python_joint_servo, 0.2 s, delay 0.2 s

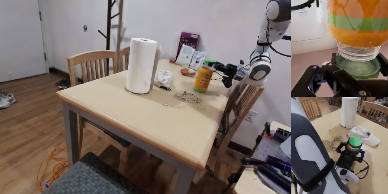R joints -11 41 -39 -126 119 66 -151, 563 -229 196, 84 52 15, -52 85 -1, 68. Camera 137 826 408, 58 -69 -43, -71 -69 14
arm.servo_j([-0.188, 0.711, -0.676, -2.201, 2.078, 1.159, -2.636])
arm.gripper.move(0.068)

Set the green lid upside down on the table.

arm.servo_j([-0.128, 0.497, -0.832, -2.448, 1.839, 1.218, -2.314])
arm.gripper.move(0.028)
